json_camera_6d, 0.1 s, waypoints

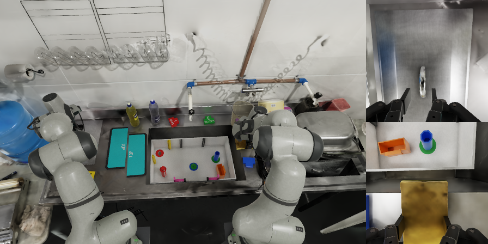R 402 138 1402, 0 57 82, -5 -82 57, 62. L -659 77 1358, 0 56 83, 100 -4 3, 38. Camera 1250, 0 -56 -83
{"right": {"position": [0.402, 0.138, 1.402], "rotation": [-0.999, 0.040, -0.023, -0.046, -0.822, 0.568], "gripper": 0.062}, "left": {"position": [-0.659, 0.077, 1.358], "rotation": [-0.046, -0.825, 0.563, 0.999, -0.037, 0.027], "gripper": 0.038}}

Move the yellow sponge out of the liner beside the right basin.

{"right": {"position": [0.400, 0.136, 1.402], "rotation": [-0.999, 0.039, -0.022, -0.045, -0.823, 0.566], "gripper": 0.022}, "left": {"position": [-0.659, 0.077, 1.358], "rotation": [-0.048, -0.824, 0.564, 0.999, -0.039, 0.028], "gripper": 0.039}}
